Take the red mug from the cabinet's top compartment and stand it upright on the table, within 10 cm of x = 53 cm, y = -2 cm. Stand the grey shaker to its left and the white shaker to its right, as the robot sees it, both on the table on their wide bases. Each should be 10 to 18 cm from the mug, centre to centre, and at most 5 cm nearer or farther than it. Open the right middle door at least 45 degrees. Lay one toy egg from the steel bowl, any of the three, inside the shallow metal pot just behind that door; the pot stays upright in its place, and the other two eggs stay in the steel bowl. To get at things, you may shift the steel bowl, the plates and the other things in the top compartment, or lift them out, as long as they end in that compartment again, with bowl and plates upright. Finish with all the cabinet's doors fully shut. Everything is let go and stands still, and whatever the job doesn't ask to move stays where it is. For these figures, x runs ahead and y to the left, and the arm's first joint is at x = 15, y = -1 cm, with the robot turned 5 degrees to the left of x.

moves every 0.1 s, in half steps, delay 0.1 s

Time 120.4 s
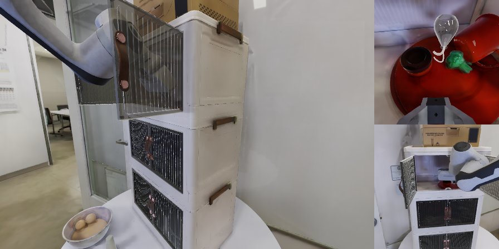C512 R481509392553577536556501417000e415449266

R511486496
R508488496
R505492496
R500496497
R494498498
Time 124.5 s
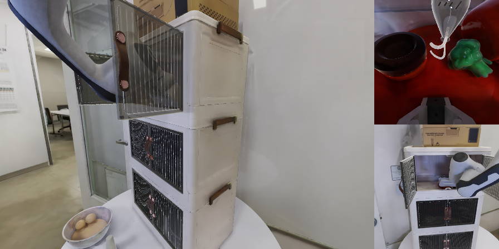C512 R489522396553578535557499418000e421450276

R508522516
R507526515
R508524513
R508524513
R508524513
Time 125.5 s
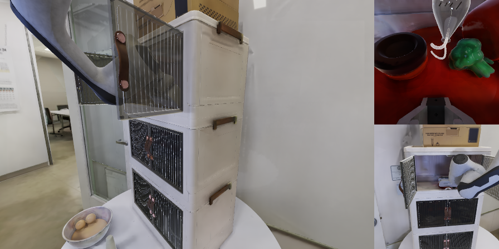C512 R489523397554576537557500418000e421450276

R495530514
R489534519
R483534527
R477536535
R472536544499500502500
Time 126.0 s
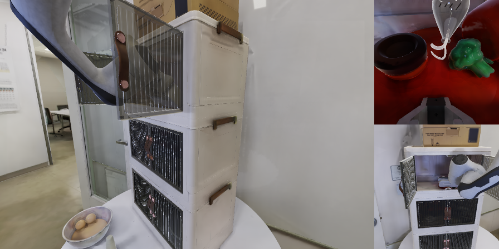C512 R489523397555575537556500417000e421450276

R473536547
R473534550499500502500
R475536551499500502500
R500500500500500500500
R500500500
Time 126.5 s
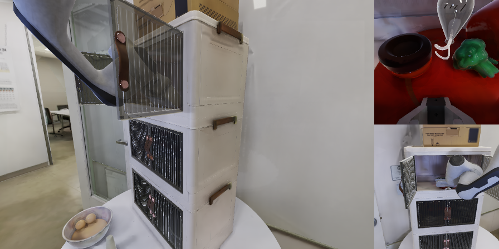C512 R486523401555573539557501418000e422450278

R504500495
R504500495
R498508496496500505500
R490516497491500508500
R482524497489500512500
R477532498485500514500
R470534503485500514500
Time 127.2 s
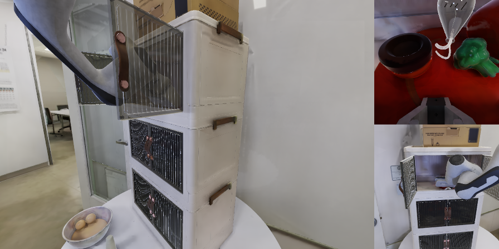C512 R486523401554575539557502418000e422450278

R462538507483500513500
R459538515484500511500
R453538523487498508500
R451538529488498509500
R452538534490498507500
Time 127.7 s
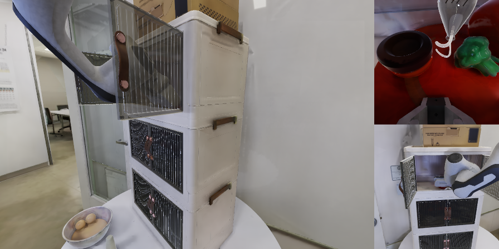C512 R483523402552577536556501417000e421450278

R500500500500500500500
R500500500
R504500498
R504500498
R503508502499500502500
R501516506496500505500
R500522510494500505500
R498528516492500507500
R495530521492502507500
R491530528492502507500
R488532533492502507500
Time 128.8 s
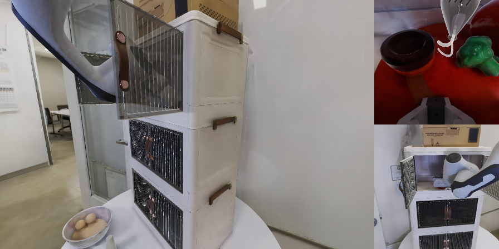C512 R482523402552578536556501417000e421450279

R483532540492504507500
R481532543492504507500
R477532545492506507500
R474532545495506506500
R472534544495506506500
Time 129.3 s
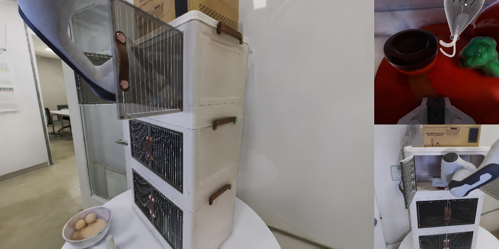C512 R481523405552578535555500417000e422451281

R500500500500500500500
hold
R502500497
hold
R500504500497498500500
R497510500496496502500
R494512505
R491514508
R489514512496498502500
R484516515
R481516519
R478516523496500502500
R477516528
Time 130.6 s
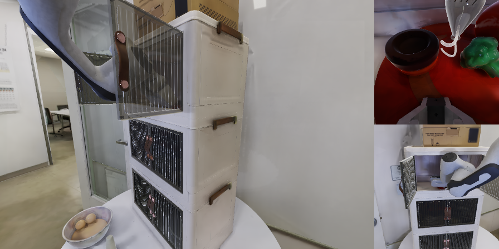C512 R481523406552578535555501417000e422451281

R475516531
R476516532496504502500
R478518533496506502500
R477518535496506502500
R475518537496504502500
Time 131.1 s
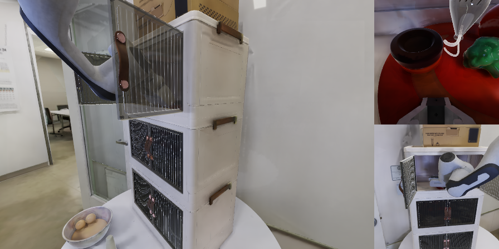C512 R479523407552578535555501416000e422451282

R477518538496504502500
R475518537496504502500
R475518537496506502500
R474522538496506502500
R477522535
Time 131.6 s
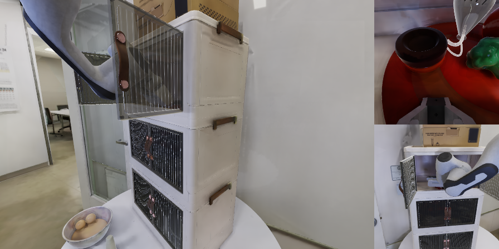C512 R477523410552579534554501416000e423452284

R479522532
R483520527
R483522523
R500500500500500500500
R500500500
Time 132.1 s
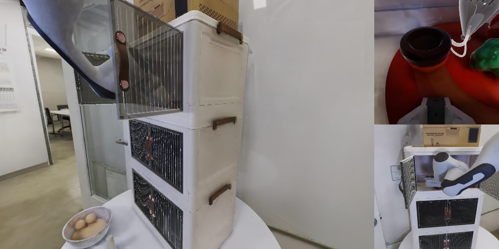C512 R476523412553579533553500415000e423452285

R504500495
R504498495
R502496494
R502496494
R502496494
R502496494
R502496494
R502496494
R502496494
R502496494
R502496494
R502496494
R501496498
R498498503500502500500
R494500508
R492502511
R490502517
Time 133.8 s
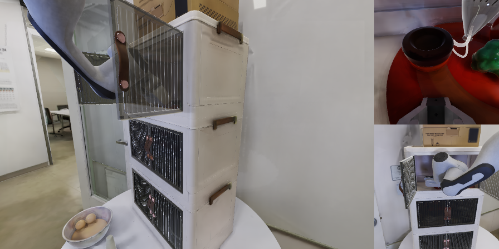C512 R475523413553579533552500415000e423452286

R487506521500504500500
R490504517
R492504511
R494504508
R496504505
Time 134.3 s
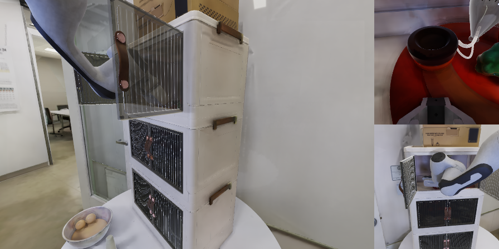C512 R474523415553578532551501414000e424453287

R500500500
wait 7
R500488493
R501474486
R503462475501500498500
R503450465501500496500
R505440449503498490500
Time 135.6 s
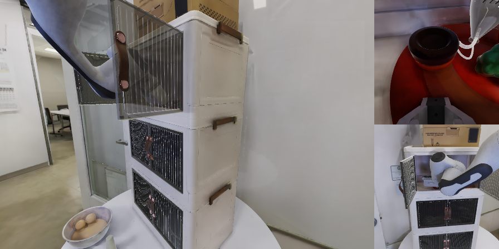C512 R474523415553578532551501414000e424452287

R507432433504496481500
R521420411501492468526
R531412394496490458526
R552406379488492452540
R567402373481492449540
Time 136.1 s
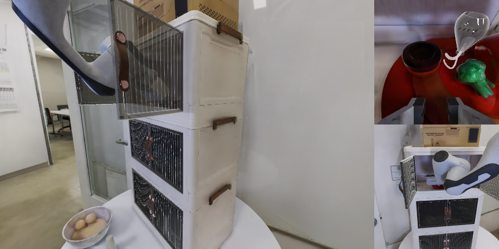C512 R477516408562571533554492416030e420451280

R570412378477494453540
R567422388475494457522
R545442416481494471507
R524458441489496482500
R508468459493496490500
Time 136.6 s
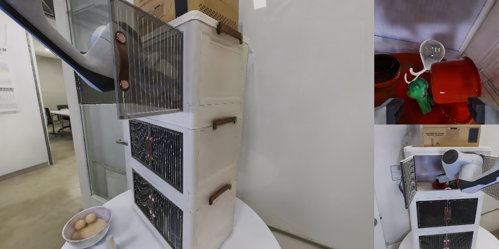C512 R488506393577558528552470420075e415449271

R501470468494498491500
R501470471496498492500
R501468471496498492500
R500470473498498493500
R501476476
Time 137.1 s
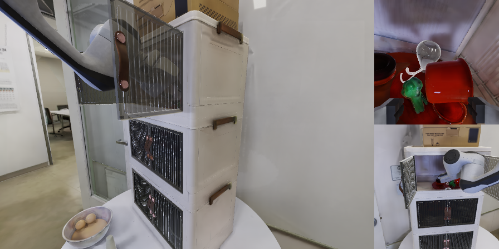C512 R489504391578556527552467421075e413449269

R500486483
R500496493
R500504503
R502506507
R503506510
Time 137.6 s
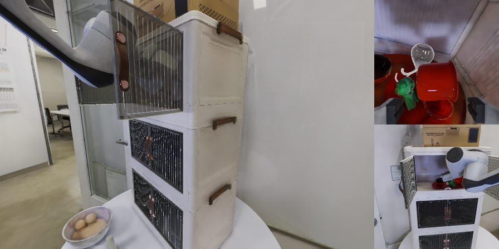C512 R489501387579555527551465421075e411449265

R503504510
R503504510
R503504510
R503504510
R503502510
R501500508
R501496508
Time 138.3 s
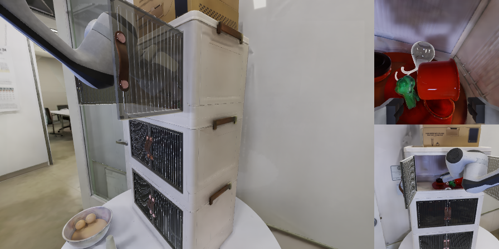C512 R489502387579555527551465422075e411449266

R501496508
R501496506
hold
hold
hold
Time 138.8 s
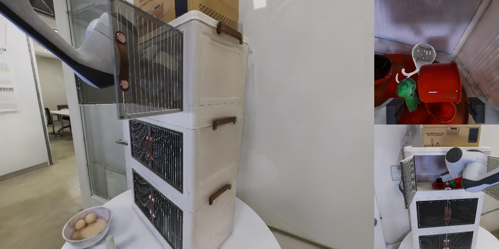C512 R489502389579555527551465422075e412449267

hold
R512506501497498500500
R526510502496494499500
R535514506496494499500
R541514508494494498500
R532510507494494498500
R526508509495496496500
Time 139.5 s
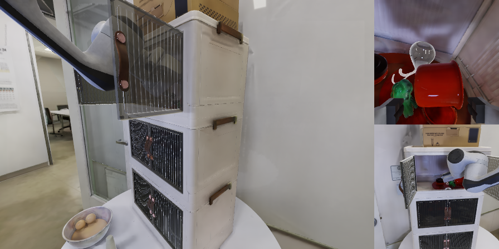C512 R493504389578556528553465422075e413449268

R523506509497496498500
R521506508
R516502505
R516502505
R518504506
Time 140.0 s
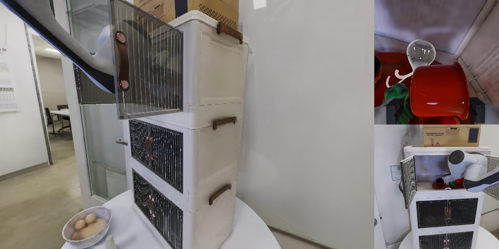C512 R496506390578556529554465423075e416449271

R521506505
R521508505
R516508505
R510508503
R506506502
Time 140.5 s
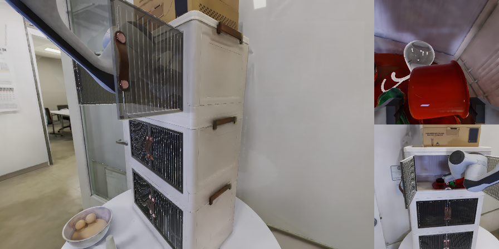C512 R498506391578556529554464423076e417449272

R504506501
R504504501
R504504501
R503504500
R503504500
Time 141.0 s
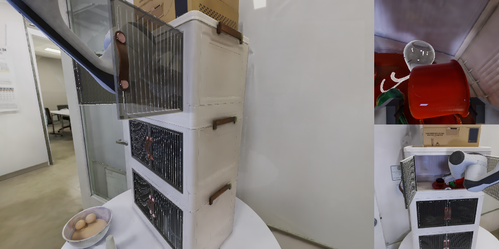C512 R499506391578556529554464424076e417449272

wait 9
R501502498
R504500495
R508500499500496500500
R513500502498492499500
R512502504498494499500
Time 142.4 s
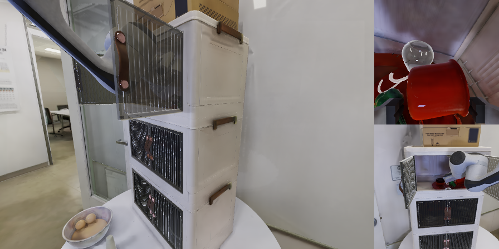C512 R500506391578555530554464424076e418449273

R514502505498492499500
R514502508498490499500
R511502508498492499500
R509502504496494499500
R506502502
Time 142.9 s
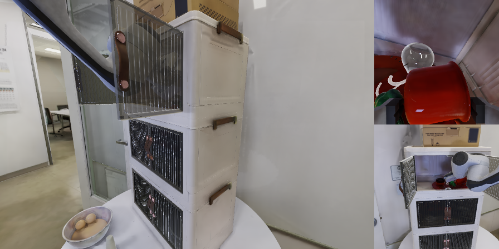C512 R502506392577554533557465426076e419450273

R503502502
R504502501
R504502501
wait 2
R503502500496496499479
R503502500496496499479
R503502500496496499482
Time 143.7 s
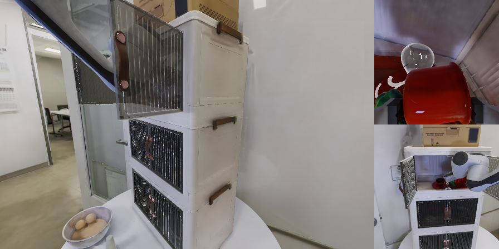C512 R502506393577554533557464426073e419450273

R503502500496498499483
R503502500496498499483
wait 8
R492492494
R481480489
R466472485498500499490
R451466479502500497490
R439458472505502496490
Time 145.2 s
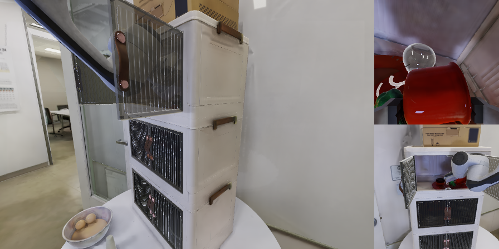C512 R501506393577554534558463427073e419450273

R428452462506504495490
R420446453510506493490
R414442449513508492490
R412446445512508494490
R414448441512508494490
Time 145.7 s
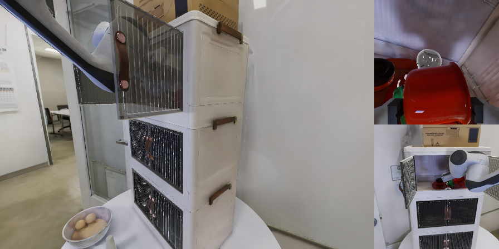C512 R492502392577551537559464427073e414449268

R417456437510508497490
R420462433508508499490
R421468429506506502490
R420474426502504504490
R424478424501502506490
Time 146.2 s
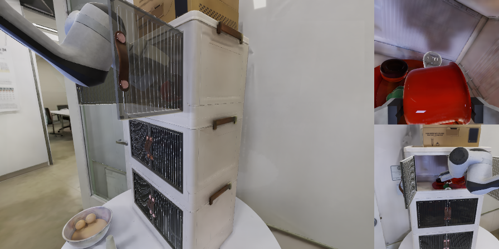C512 R479497387578549539558467426073e406450258

R427480424498500506490
R433480423496500505490
R437480424495500506490
R432486420494498508490
R427490417493496510490
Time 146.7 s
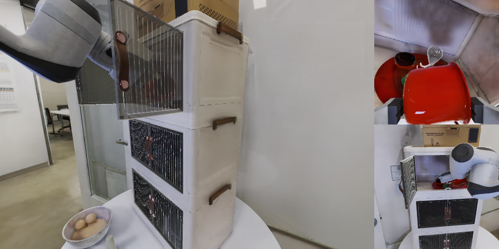C512 R468496379575553539561469427073e401452247

R420518409485492514490
R417544404479490519490
R432578410472488521490
R448600419468486523490
R465620429462484524490
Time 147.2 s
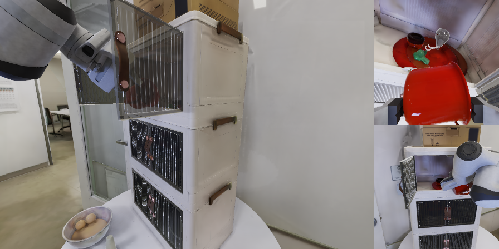C512 R457502370568563537567468433073e401456236

R474632441458484524490
R477646451453486523490
R477658461451486523490
R477668473447488521490
R477672483444488518490
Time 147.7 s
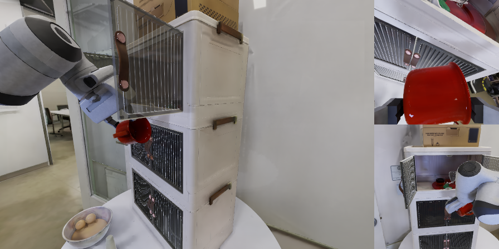C512 R453530361555581522578461451073e407454239

R482672494444492516490
R483672503444492511490
R488668509449492502490
R494664515455488494490
R502664514465486484490
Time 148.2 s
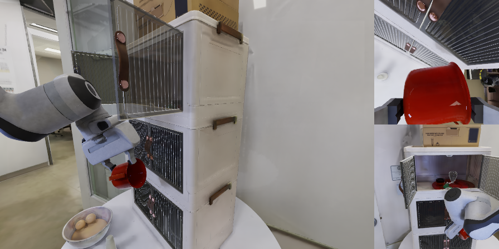C512 R450564357549587496583452471073e414450265

R510666510473486480490
R515668503483484475490
R519668501489482474490
R521666498494480471490
R522664497498478469490
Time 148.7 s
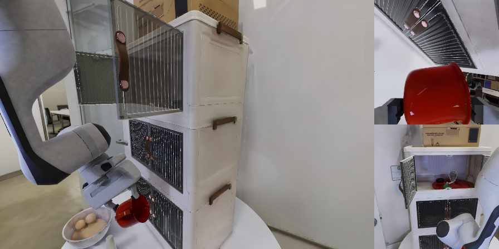C512 R452596355563577490577437492073e423457298

R528658496501476466490
R527654497505476464490
R523632502506476465490
R518614506509478467490
R513568517509486477490
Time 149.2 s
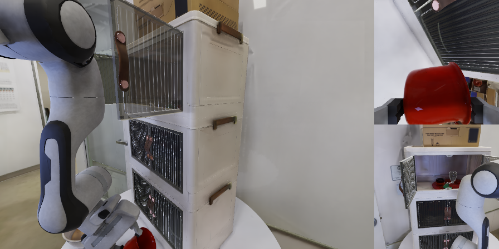C512 R456626349577564500564423505073e428477325

R508528523509492484490
R506496529509498492490
R506476532509500494490
R504470528509500494490
R503470522509500494490
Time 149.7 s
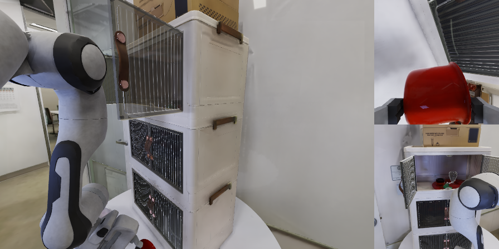C512 R457636349580559504559420508073e426488334

R503472517508500496490
R499478512
R498484503
R496492495
R497498488
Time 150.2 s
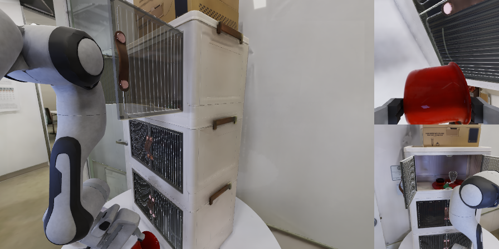C512 R457632353582558507557418504072e425486333

R498500486
R499502492
hold
hold
hold
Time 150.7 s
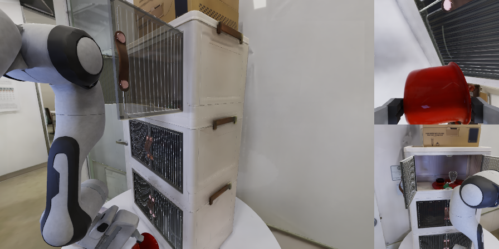C512 R457632352582557506557418505072e425486333

hold
R500518503500500497490
R499532504
R499538504
R499550504500500497490
R500556507
R500556507
R500556510500500497490
